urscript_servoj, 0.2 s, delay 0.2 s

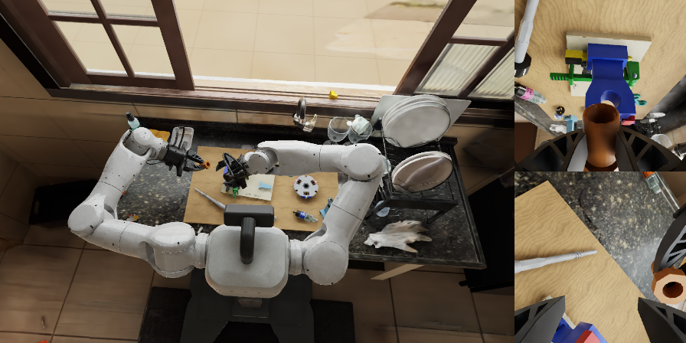R joints 27 -64 -30 -113 47 8 23, 341 128 183, 6 67 -74, 65 53 54, 54. L joints 37 -15 -36 -93 136 -8 77, 384 215 176, 1 -79 -61, 100 1 1, 24. Camera -178 -25 1209, 47 2 -88, 6 -100 1
servoj([0.4692, -1.1173, -0.5316, -1.9715, 0.8265, 0.1405, 0.4009]) # right
rq_move(103) # right
servoj([0.6504, -0.2561, -0.6239, -1.6246, 2.3719, -0.1415, 1.3520]) # left
rq_move(188) # left

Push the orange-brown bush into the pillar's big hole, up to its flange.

servoj([0.4442, -1.1063, -0.5011, -1.8954, 1.0262, 0.1625, 0.4220]) # right
servoj([0.5881, -0.2458, -0.5499, -1.6243, 2.3523, -0.1293, 1.3398]) # left
rq_move(255) # left
